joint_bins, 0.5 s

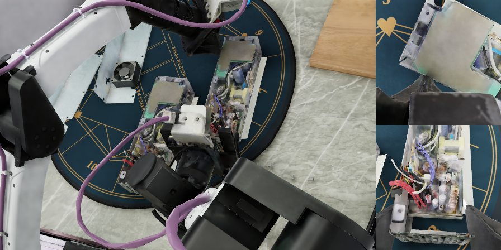R joints 64 116 54 32 62 27, 318 17 50, 97 -4 -23, -3 -100 2, 66. L joints -23 140 126 -47 24 40, 506 41 62, 25 -56 -79, -93 -36 -4, 0. Camera 5 -206 701, 42 36 -83, 19 -93 -31

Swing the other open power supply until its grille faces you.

128 128 129 124 128 129 160 129 127 126 129 128 128 0
